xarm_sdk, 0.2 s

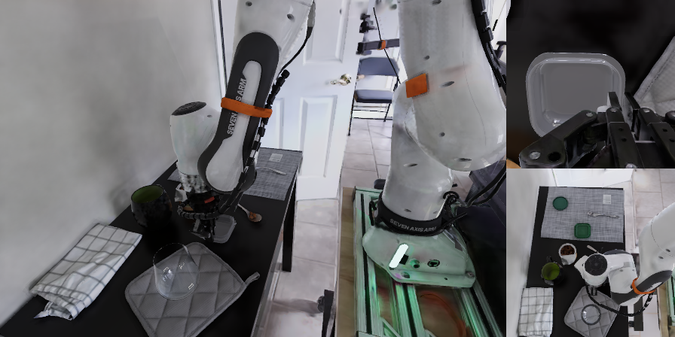R 443 88 35, 0 0 -100, -4 100 0, 7. Camera 165 511 541, 29 -80 -53, -95 -31 -4
arm.set_servo_cartesian([443.1, 87.8, 34.7, 179.9, 0.2, -177.7])
arm.set_gripper_position(75)

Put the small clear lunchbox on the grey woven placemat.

arm.set_servo_cartesian([441.3, 87.1, 68.4, 179.9, 0.2, -177.8])
arm.set_gripper_position(0)
